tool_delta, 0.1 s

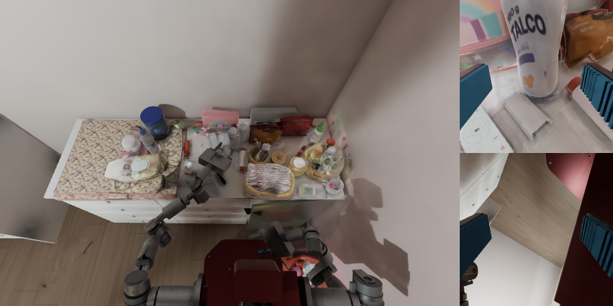R 99 1135 123, -69 72 -8, 50 38 -78, 74. L -40 1035 596, 47 32 82, 87 0 -50, 74. Camera 1128, -2 88 48, 100 2 0

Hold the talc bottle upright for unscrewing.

R500500500 L497501513500502501501
